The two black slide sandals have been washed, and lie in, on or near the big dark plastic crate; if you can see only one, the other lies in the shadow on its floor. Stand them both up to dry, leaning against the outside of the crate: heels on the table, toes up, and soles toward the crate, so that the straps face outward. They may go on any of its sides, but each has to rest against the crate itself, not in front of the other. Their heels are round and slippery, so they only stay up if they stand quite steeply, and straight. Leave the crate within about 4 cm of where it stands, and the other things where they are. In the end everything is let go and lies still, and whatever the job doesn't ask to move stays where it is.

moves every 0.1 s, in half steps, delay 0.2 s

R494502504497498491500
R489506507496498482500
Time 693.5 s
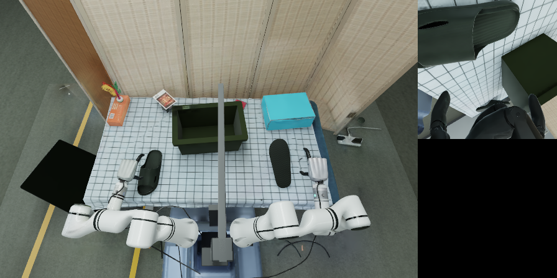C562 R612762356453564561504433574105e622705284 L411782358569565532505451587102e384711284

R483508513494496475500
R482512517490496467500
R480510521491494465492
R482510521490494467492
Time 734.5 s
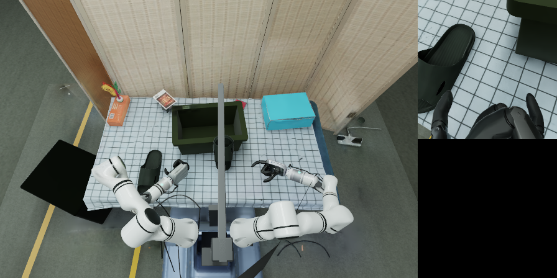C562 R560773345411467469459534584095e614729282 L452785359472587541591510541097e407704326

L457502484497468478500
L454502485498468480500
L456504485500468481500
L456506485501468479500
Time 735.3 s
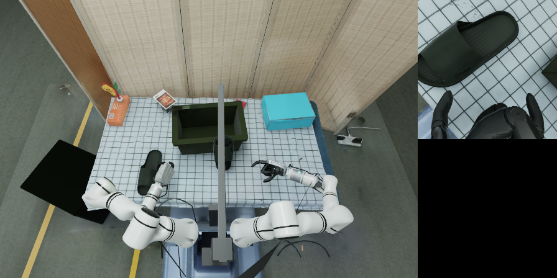C562 R560773345411467469459534584095e614729282 L435786353484594529561486578097e395718309

L448520487500468481500
L447524489503468480500
L449526487504470482500
L456522487503474486500
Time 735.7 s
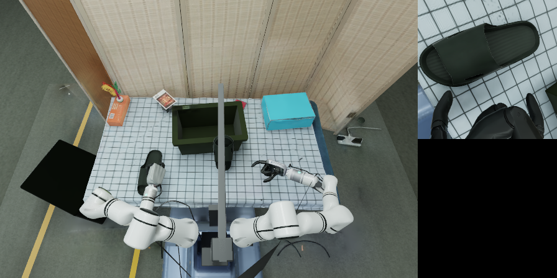C562 R560773345411467469459534584095e614729282 L425789351493596527539478589097e392722300

L465518491502480488500
L480510496502488494500
L483510494501490496500
L483512494500490494500
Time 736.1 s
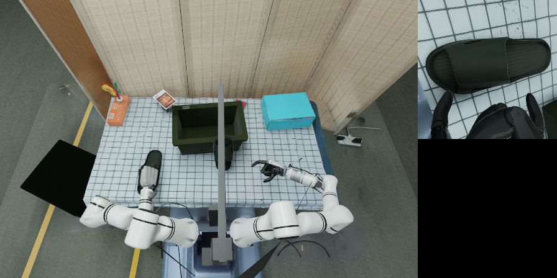C562 R560773345411467469459534584095e614729282 L417793350498596528522473594097e392725294

L479512493500490494500
L485510495502492494500
L485510495501492496500
L487510496499492496500
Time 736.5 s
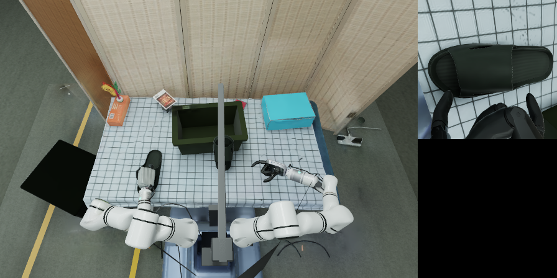C562 R560773345411467469459534584095e614729282 L414795349501596529515471594097e392727292

L487510494499492496500
L489508494499494496500
L493506496
L496502499
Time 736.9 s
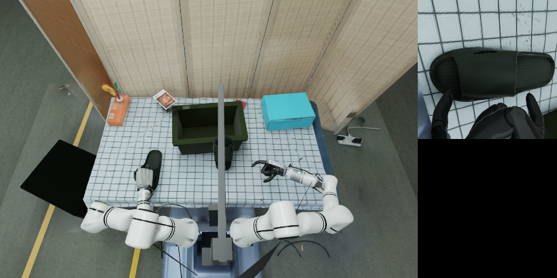C562 R560773345411467469459534584095e614729282 L412796348503595530509470595097e392728290

L496502499
L497502497
L497502497
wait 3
L499506502
L499512504
L503510503
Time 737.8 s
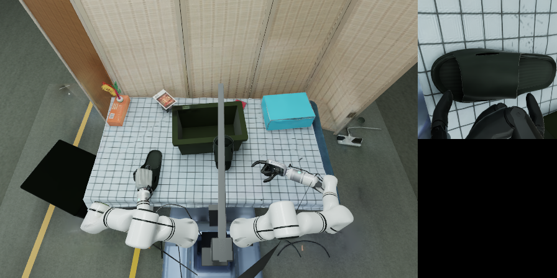C562 R560773345411467469459534584096e614729282 L411797348503595530508470595097e392728289

L503510503
L503512505
L501510504
L503510505
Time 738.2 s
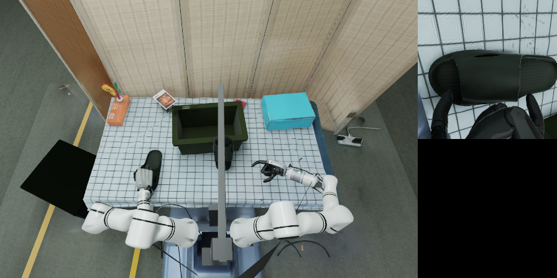C562 R560773345411467469459534584096e614729282 L411799349503595530508470595097e392729289

L503512505
L503510503
L503510503
L503514505
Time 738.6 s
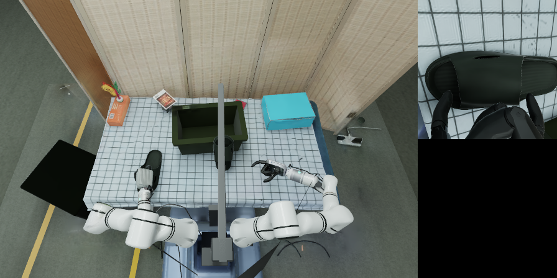C562 R560773345411467469459534584096e614729282 L411801350503595530508470595097e393730289

L503512505
L503510503
L503512505
L503510503
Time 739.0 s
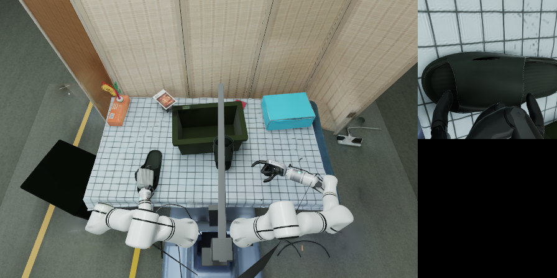C562 R560773345411467469459534584096e614729282 L411804350503595530508470595097e394732289

L503510503
L503514505
L503512505
L501504503
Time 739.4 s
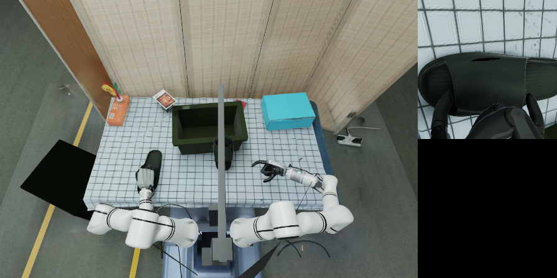C562 R560773345411467469459534584096e614729282 L411806351503595530508470595097e395733289

hold
hold
hold
L502500501500500500460
L502500501500500500460
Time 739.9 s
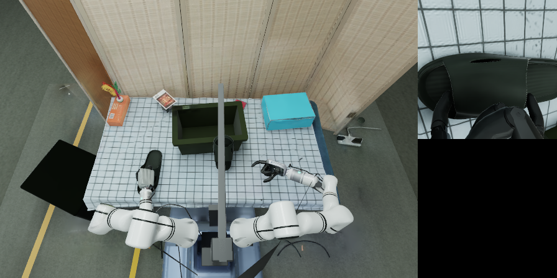C562 R560773345411467469459534584096e614729282 L411807352503595530508470595097e395733289

L503500499500500500460
L503500499500500500460
L502500501500500500460
L500500500500500500460
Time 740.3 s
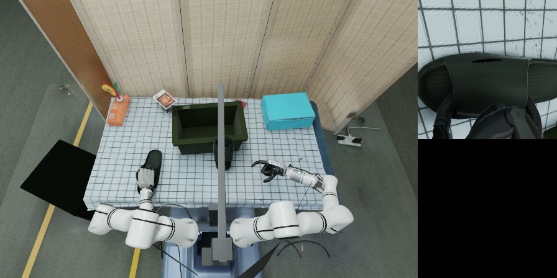C562 R560773345411467469459534584096e614729282 L411807352502596530508470595087e395733289

L500488500
L500476500
L499438502
L497404501
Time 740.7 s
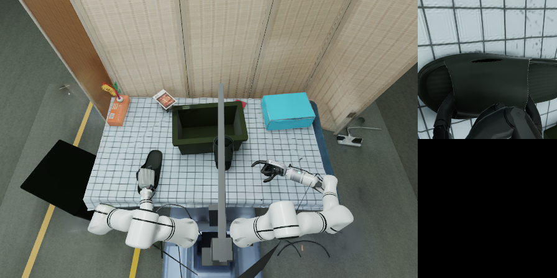C562 R560773345411467469459534584096e614729282 L412806351503596529508471595086e394732289

L497432503
L497478503
hold
hold
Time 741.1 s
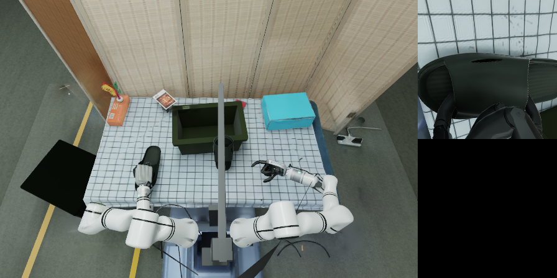C562 R560773345411467469459534584096e614729282 L412793351503595530508470595086e390725288

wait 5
L501498496500508506490
L504494493500514513490
L506492489500522519490
L508490490499528523490
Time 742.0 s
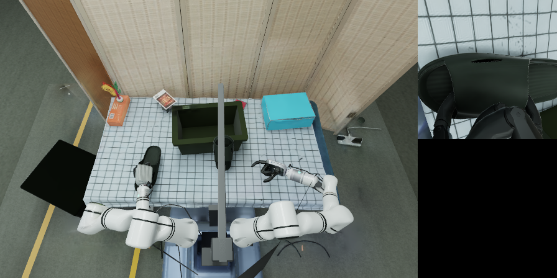C562 R560773345411467469459534584096e614729282 L412792351501595530512470595086e389724288

L508490488498530525490
L510488489499530523490
L511486487497530522490
L509486486496530524490
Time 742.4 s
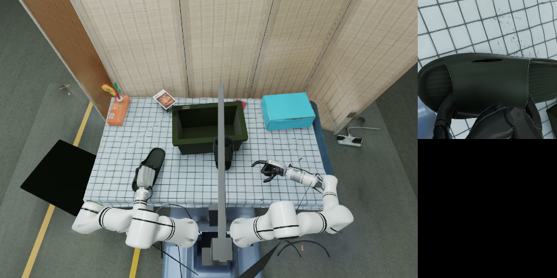C562 R560773345411467469459534584096e614729282 L414790349491595530535475590086e388719289

L509484486498530525490
L509484484499530523490
L511484485497530522490
L511484487499530523490
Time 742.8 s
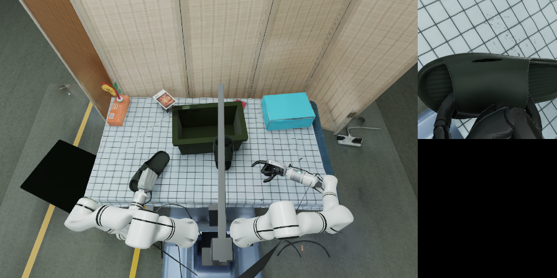C562 R560773345411467469459534584096e614729282 L416787346481593532557484581086e385712290

L514484490499530523490
L514486490499530523490
L517484493497530522490
L521486494497532522490
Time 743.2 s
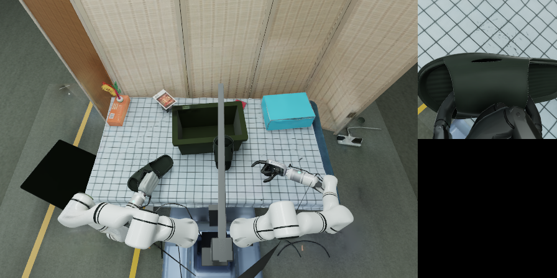C562 R560773345411467469459534584096e614729282 L418783344473589536575495566086e385704292

L523488499499532521490
L525490502499530523490
L530490506499530523490
L533490509499532521490
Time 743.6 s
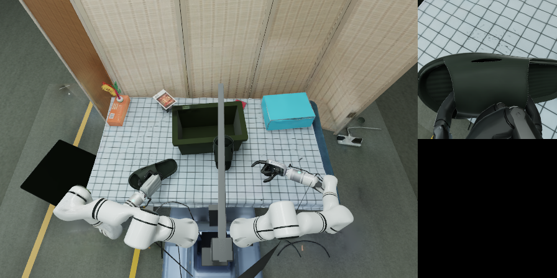C562 R560773345411467469459534584096e614729282 L422780344468585542587509548086e385696297

L534492511499532521490
L535492514499532521490
L539492515499532521490
L540490518501530522490
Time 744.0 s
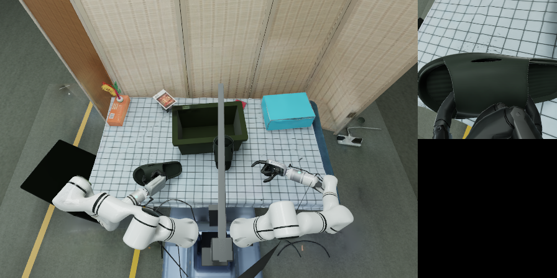C562 R560773345411467469459534584096e614729282 L429778346465580549593524527086e388688302

L542488520501530522490
L542486520501532522490
L541484522501532522490
L542482520499532521490
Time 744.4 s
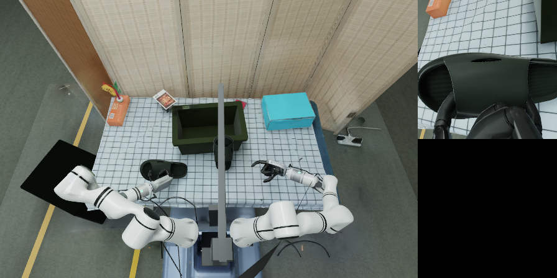C562 R560773345411467469459534584096e614729282 L437776350465574557592538507086e394679308

L540478520501532522490
L538478519503532522490
L536480518501530523490
L537478516501532523490
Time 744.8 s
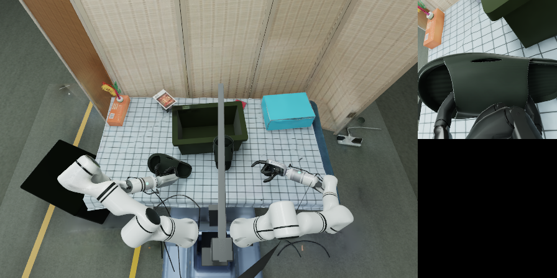C562 R560773345411467469459534584096e614729282 L445773354468569565584552486086e402668313

L537478516501532522490
L532480517503532524490
L532482519503532524490
L534486518503532524490
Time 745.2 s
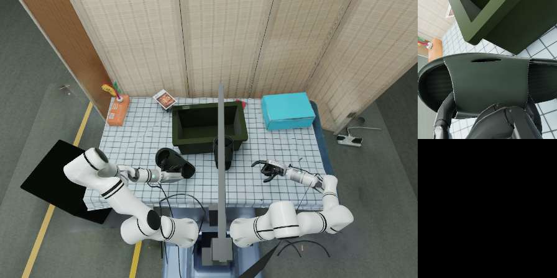C562 R560773345411467469459534584096e614729282 L453769356473565571570564468086e412659315

L534490520503532524490
L536496518501532523490
L538500519501534522490
L538504519501534522490
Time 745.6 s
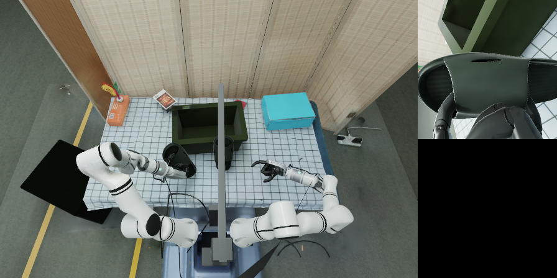C562 R560773345411467469459534584096e614728282 L461766360479561576551574455086e424653317

L534508520501530522490
L530510518503526518490
L525510515501520515490
L512506508499510508490
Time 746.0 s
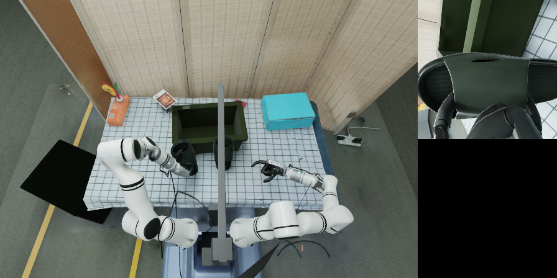C562 R560773345411467469459534584096e614728282 L468767363488558580528580446086e438651321

L510504508500508506490
L508506509499510508490
L511506510502510507490
L509506509502508507490
